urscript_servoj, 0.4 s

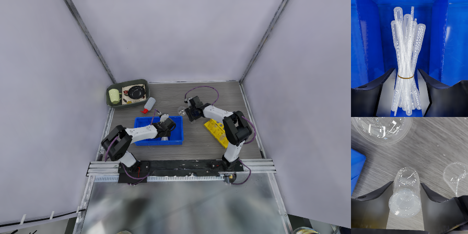R joints 30 104 66 -24 0 0, 348 -105 51, 42 24 -88, 50 -87 0, 44. L joints -49 90 45 -22 -25 -43, 240 106 31, 55 1 -83, -1 -100 -2, 35. Camera -165 6 966, 50 2 -87, -1 -100 -3
servoj([0.5194, 1.8111, 1.1575, -0.4131, 0.0069, -0.0002]) # right
rq_move(124) # right
servoj([-0.8518, 1.5760, 0.7911, -0.3769, -0.4358, -0.7485]) # left
rq_move(150) # left

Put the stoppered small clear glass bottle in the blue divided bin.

servoj([0.5190, 1.8053, 1.1671, -0.4365, 0.0062, -0.0002]) # right
rq_move(255) # right
servoj([-0.8520, 1.5664, 0.8037, -0.3822, -0.4471, -0.7537]) # left
rq_move(145) # left
